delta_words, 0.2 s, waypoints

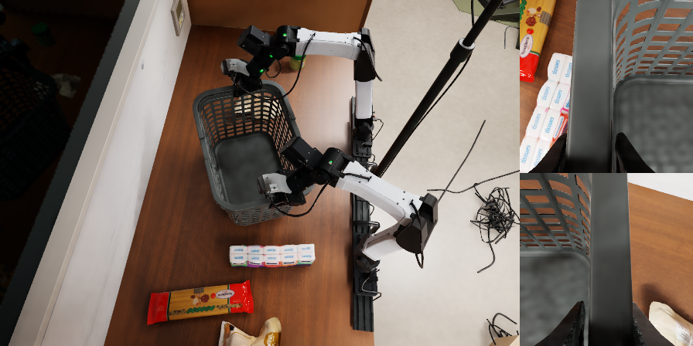R -62 975 823, -59 79 -18, -25 3 97, 25. L 50 970 424, -60 78 -16, -28 -1 96, 25. Camera 1235, 2 88 47, 100 -2 0

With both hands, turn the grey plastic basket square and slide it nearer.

R right 56 up 17 away 8 tipaway 1 cw 10 tipleft 2 close 4 L left 17 up 10 near 6 tipnear 1 cw 12 tipleft 1 close 4
